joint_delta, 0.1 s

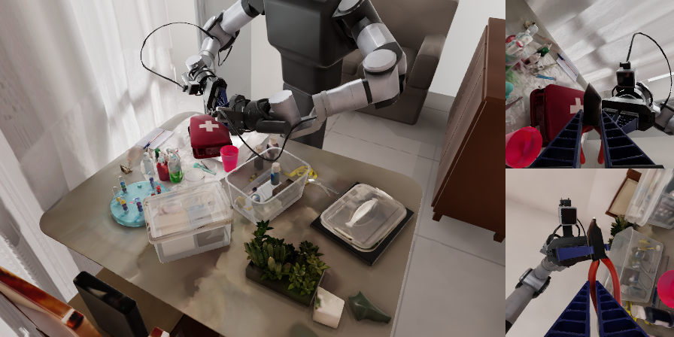R joints -23 -51 37 -101 -154 35 -130, 374 -10 230, 36 93 1, 32 -11 -94, 10. L joints 117 154 108 -93 167 32 128, 423 13 236, 20 -93 -31, -40 -37 84, 24. Camera 990 809 818, -52 -57 -64, -74 67 1

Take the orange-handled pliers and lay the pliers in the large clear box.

R500500500500499500500518 L500500501500499500499477
